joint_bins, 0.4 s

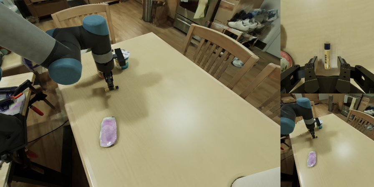R joints -193 -75 130 -145 -90 -2, 454 35 44, 0 1 -100, -20 -98 0, 44. Camera 355 -431 530, 31 55 -78, 87 -50 0

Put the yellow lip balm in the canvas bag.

128 130 128 126 128 128 133
